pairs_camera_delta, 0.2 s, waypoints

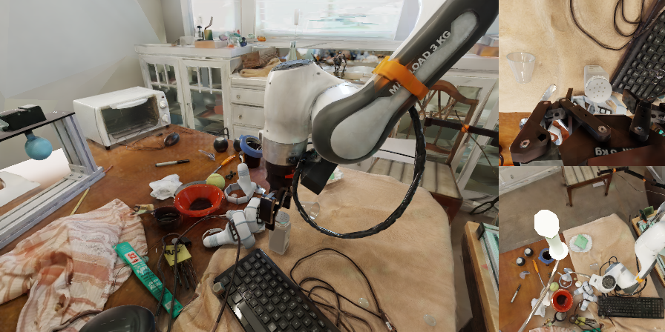R 69 122 589, 0 85 53, -53 45 -72, 81. Camera 516, -1 -86 -51

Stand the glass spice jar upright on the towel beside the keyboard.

position x=+2 y=-52 z=-36 rotation rx=-0.9 ry=-0.1 rz=-0.7 grip=+6
